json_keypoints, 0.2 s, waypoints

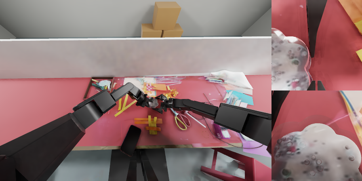R 432 -136 15, 27 78 -56, 95 -32 1, 97. L 403 -71 34, -34 -61 -71, -89 46 3, 2. Base. Camera 217 26 617, 49 0 -87, -1 -100 0
{"right": {"points": [399.3, -229.9, 82.6, 376.6, -117.2, 14.8, 487.0, -154.6, 16.0]}, "left": {"points": [442.9, 2.4, 119.3, 392.8, -66.2, 33.9, 412.4, -76.3, 33.3]}, "base": [0.0, 0.0, 0.000]}

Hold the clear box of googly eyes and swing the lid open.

{"right": {"points": [398.6, -229.3, 82.8, 378.9, -117.6, 16.2, 481.6, -151.5, 16.8]}, "left": {"points": [445.9, 1.5, 129.8, 396.3, -67.4, 44.2, 416.6, -77.7, 43.8]}}
